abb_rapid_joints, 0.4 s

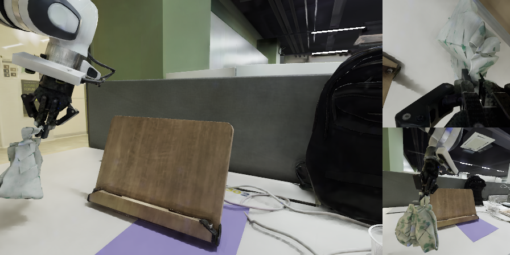R joints 32 3 -7 -133 25 129 -30, 414 262 220, -21 24 -95, -57 76 32, 10. Camera 87 -332 315, 88 45 -13, 46 -89 2
MoveAbsJ [32.2,3.3,-7.2,-133.1,25.2,129.1,-29.7], vmax, fine, tool0;
g_MoveTo 10.3;

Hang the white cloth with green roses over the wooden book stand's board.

MoveAbsJ [25.2,4.0,-12.8,-119.7,15.2,108.0,-57.0], vmax, fine, tool0;
g_MoveTo 0.0;
